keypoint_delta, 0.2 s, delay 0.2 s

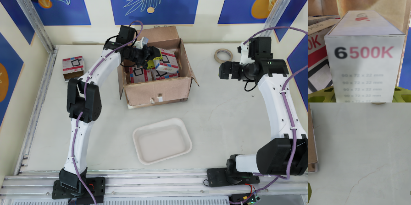R 315 693 539, -3 81 58, 100 6 -4, 93. L 14 761 664, 84 51 18, 51 -86 7, 37. Camera 942, -1 86 51, 100 1 0

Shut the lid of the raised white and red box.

R507498503507499510515493500 L498505492495511491507491489
